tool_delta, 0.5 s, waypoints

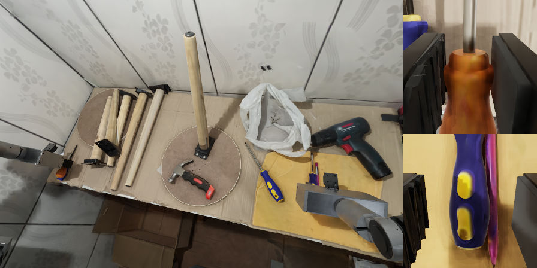R 195 617 78, 6 94 34, 98 0 -19, 42. L -657 606 197, -5 100 8, 98 6 -21, 22. Camera 681, -19 90 40, 98 21 0

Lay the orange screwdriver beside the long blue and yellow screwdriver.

R484496525500500501493 L505503541500500501478
